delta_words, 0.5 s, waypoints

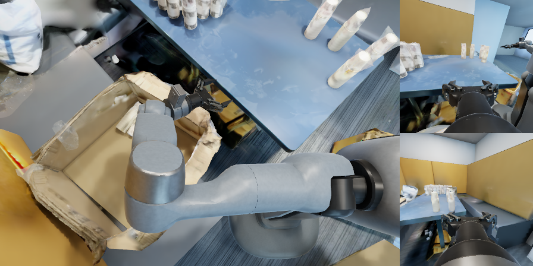R 907 648 337, -40 25 88, 91 -2 42, 103. L 92 729 384, 79 37 49, 55 -7 -83, 102. Camera 1091, 0 96 28, 100 0 0

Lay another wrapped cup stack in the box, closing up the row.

L right 198 up 22 away 21 tipaway 11 cw 12 tipright 16 open 1
